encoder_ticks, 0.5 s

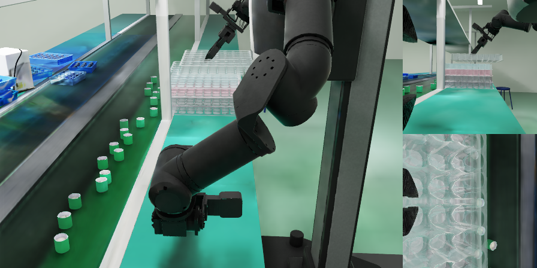R joints 42 -34 -64 -121 -20 61 52, 250 -617 194, 61 1 -79, 2 -100 0, 11. L joints -14 59 -44 -73 -105 -53 81, 248 220 121, -2 -100 0, 0 0 -100, 65. Camera 160 1155 582, 6 -92 -38, -100 -6 0
2523,1664,1325,676,1821,2744,2643,11,1885,2725,1543,1221,854,1441,2974,65

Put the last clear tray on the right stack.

2448,1594,1386,756,1818,2746,2617,0,1885,2725,1543,1221,854,1441,2974,66
